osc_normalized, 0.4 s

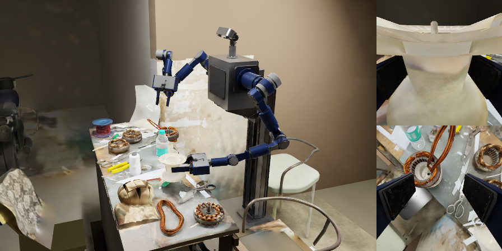R 365 -205 306, 26 27 -93, 72 -70 0, 64. L 448 283 123, 97 -26 -6, -26 -97 0, 74. Camera 896 1742 897, -32 -88 -34, -94 34 0

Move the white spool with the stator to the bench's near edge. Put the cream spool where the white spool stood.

[0.090, -0.264, -0.002, -0.002, 0.001, -0.001, -0.50, 0.231, 0.290, -0.272, -0.003, 0.006, 0.118, 0.23]
